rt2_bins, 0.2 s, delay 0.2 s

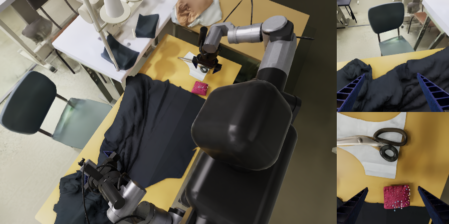R 264 -524 101, 1 -13 -99, -99 -15 1, 102. L 442 223 254, 82 -12 -57, -14 -99 2, 103. Camera 139 137 1059, 18 -31 -94, -87 -50 0

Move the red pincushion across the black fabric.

0 123 148 124 136 129 134 1 128 128 128 128 128 128 0
